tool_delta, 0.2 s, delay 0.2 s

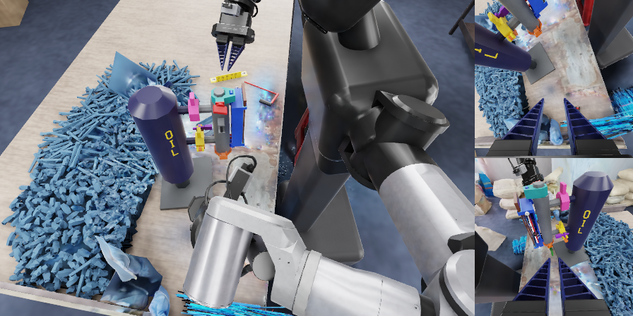R -32 503 625, -21 49 -85, -97 2 25, 16. L -45 586 220, -7 85 52, 87 31 -39, 38. Camera 887, 0 85 53, 100 0 0

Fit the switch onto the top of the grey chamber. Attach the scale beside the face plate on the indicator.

R454521476493492508499 L454521522495498498501
